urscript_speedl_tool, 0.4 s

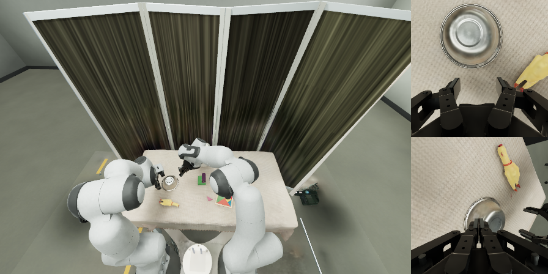R -185 1042 613, -48 83 -30, -65 -56 -52, 1. L -350 1062 540, 8 100 5, 50 0 -87, 55. Camera 1147, 0 72 69, 100 0 0

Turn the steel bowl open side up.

speedl(in_tool([-0.069, 0.008, 0.057, -0.14, -0.02, 0.19]), a=5) # right
rq_move(255) # right
speedl(in_tool([-0.001, -0.019, 0.036, 0.00, 0.01, -0.10]), a=5) # left
rq_move(90) # left
